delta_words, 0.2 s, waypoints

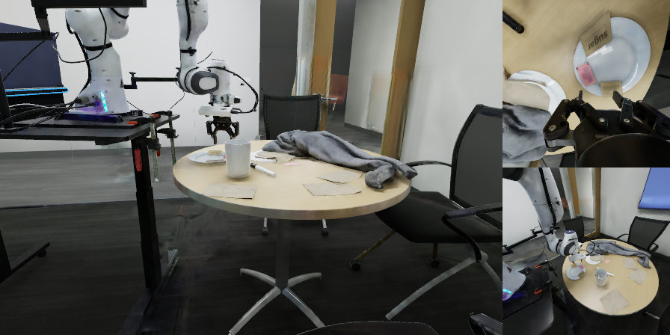R -121 275 1246, 3 99 10, -96 0 29, 74. Camera 332, 0 29 96, 100 0 0

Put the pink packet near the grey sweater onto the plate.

R right 31 up 5 near 17 tipnear 1 cw 9 tipleft 1 close 6
